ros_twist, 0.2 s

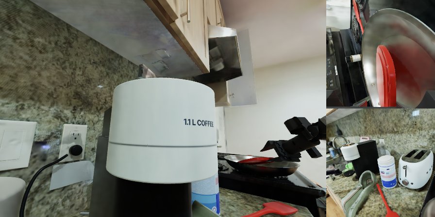R 467 -405 146, 66 -57 -48, -36 32 -88, 47. Camera 398 438 243, 65 -73 19, -75 -66 2

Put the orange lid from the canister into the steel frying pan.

twist: {linear: {x: -0.002, y: 0.000, z: -0.037}, angular: {x: 0.47, y: 0.52, z: 0.00}}
gripper: {position: 0.044}
